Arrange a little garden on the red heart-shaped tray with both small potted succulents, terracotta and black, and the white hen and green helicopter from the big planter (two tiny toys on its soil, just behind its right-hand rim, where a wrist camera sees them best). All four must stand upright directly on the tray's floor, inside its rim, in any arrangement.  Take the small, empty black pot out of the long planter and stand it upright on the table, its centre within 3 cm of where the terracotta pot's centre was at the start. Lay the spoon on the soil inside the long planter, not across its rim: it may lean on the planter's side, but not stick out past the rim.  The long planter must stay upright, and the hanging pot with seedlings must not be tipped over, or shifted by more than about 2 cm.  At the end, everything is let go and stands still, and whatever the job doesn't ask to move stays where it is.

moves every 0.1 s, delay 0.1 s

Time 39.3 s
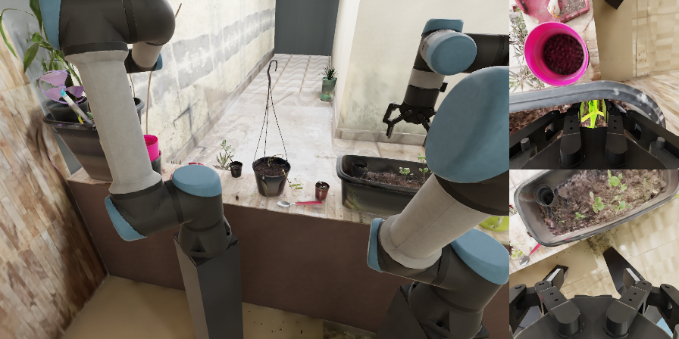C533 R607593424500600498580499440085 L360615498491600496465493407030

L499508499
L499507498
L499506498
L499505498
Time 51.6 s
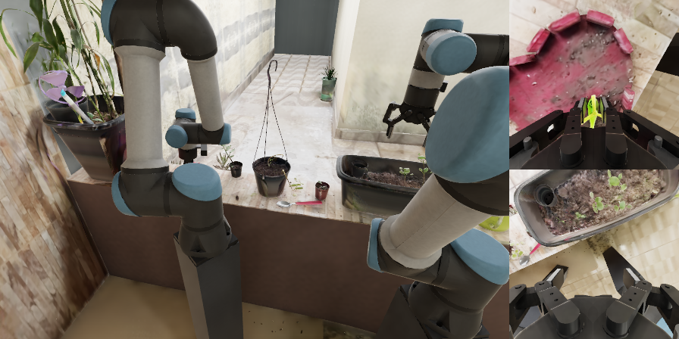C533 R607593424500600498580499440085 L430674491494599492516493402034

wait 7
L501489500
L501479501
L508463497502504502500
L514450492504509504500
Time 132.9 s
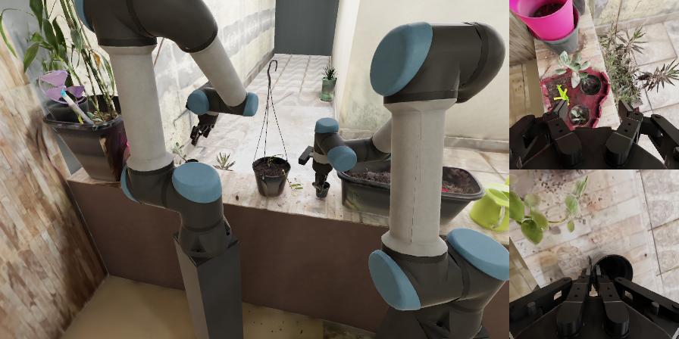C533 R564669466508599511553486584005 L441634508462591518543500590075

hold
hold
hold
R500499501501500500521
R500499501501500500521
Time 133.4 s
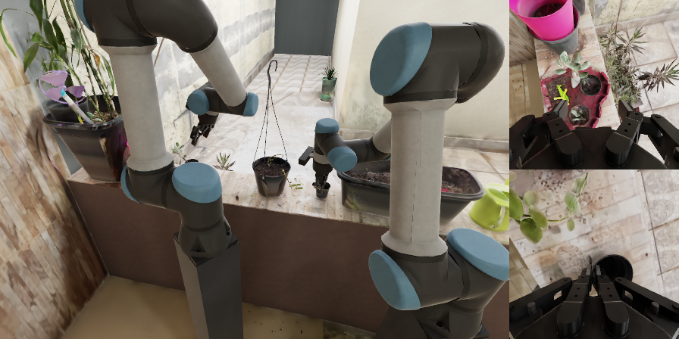C533 R564669466508599511553487584005 L441634508462591518543500590075

R500499501501500500521
R500499500500500500521
R500499500500500500508
hold
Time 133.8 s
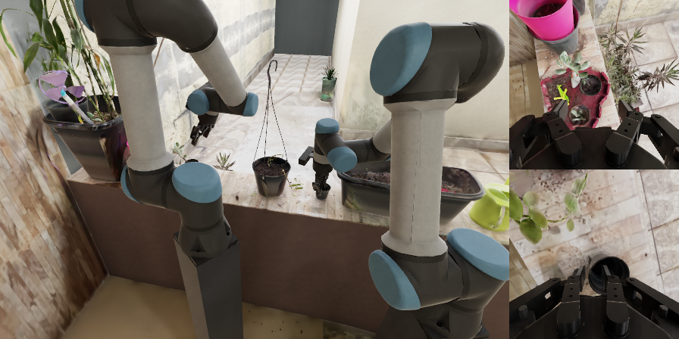C533 R564669466508599512553486584026 L441634508462591518543500590075

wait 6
R499490499
R498481498
R496464497
R494451496
R487437497
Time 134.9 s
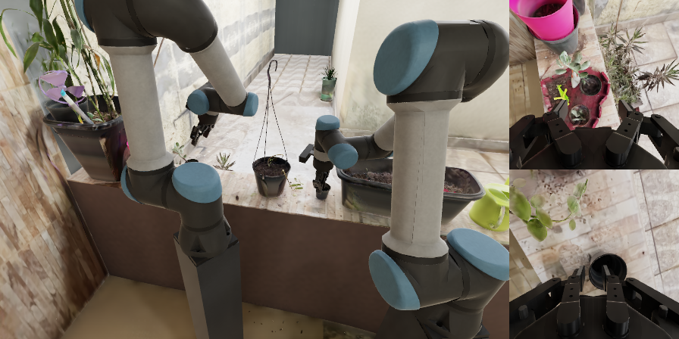C533 R564663466508599511553486583026 L441634508462591518543500590075

R481428498
R476422500
R472418502
R477437502
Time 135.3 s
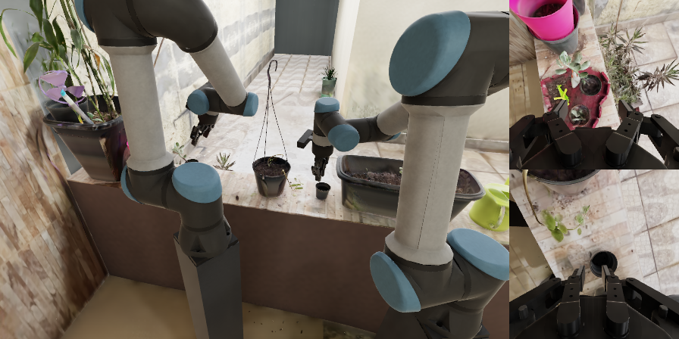C533 R560646466508599511553486583026 L441634508462591518543500590075

R483456501
R490475500
R494488500
R497494500
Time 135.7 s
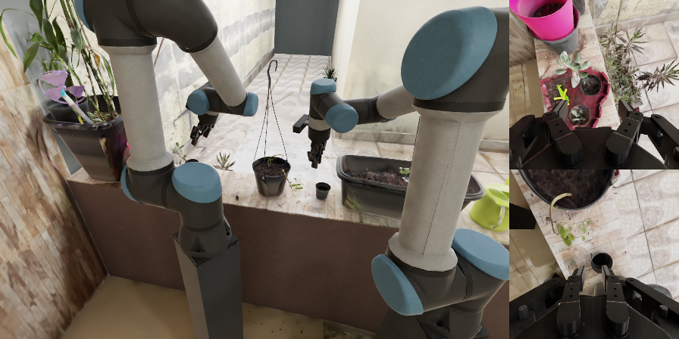C533 R556636466508599511553486583026 L441634508462591518543500590075

R498498500
hold
hold
R500502500
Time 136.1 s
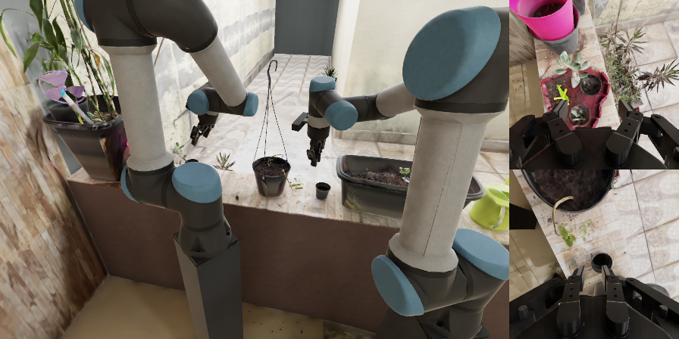C533 R555635466508599512553486584026 L441634508462591518543500590075

R501502500
R501502500
R501502500
R501502499
R501502499
R501502499
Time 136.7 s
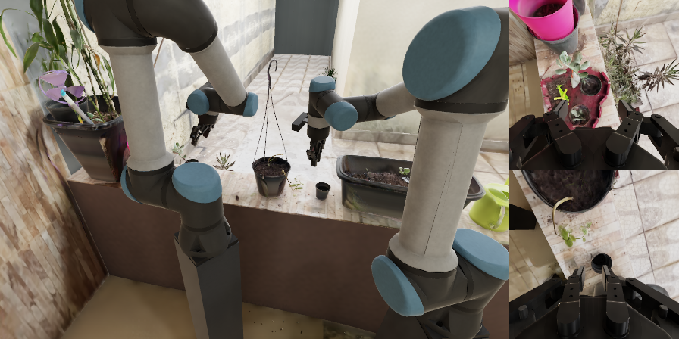C533 R555635466508599512553486584026 L441634508462591518543500590075

hold
hold
hold
hold
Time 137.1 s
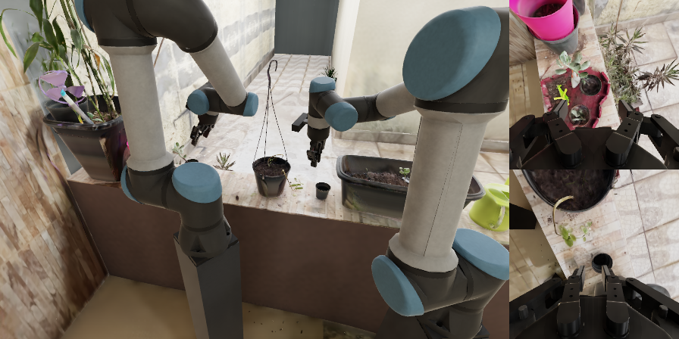C533 R556635466508599512553486584026 L441634508462591518543500590075

hold
hold
hold
hold
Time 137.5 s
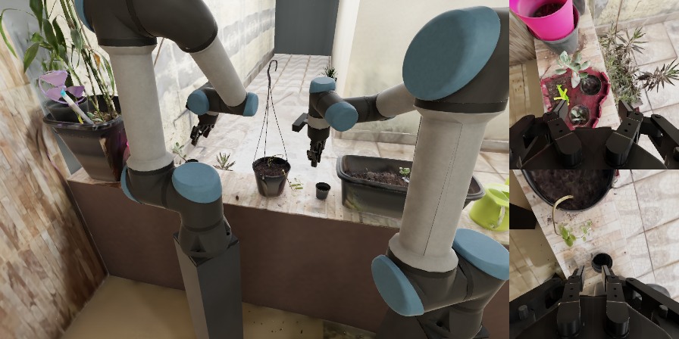C533 R556635466508599511553486584026 L441634508462591518543500590075

hold
hold
hold
hold
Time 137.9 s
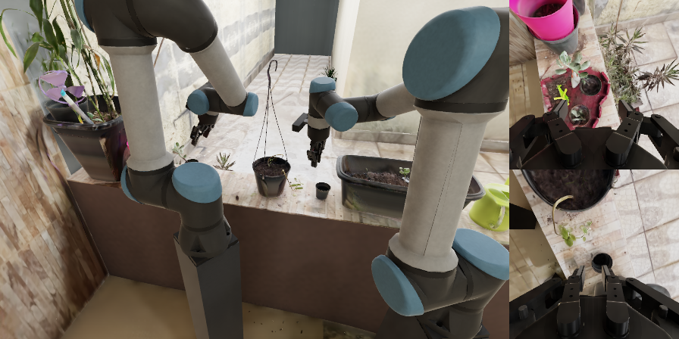C533 R556635466508599511553486584026 L441634508462591518543500590075

done
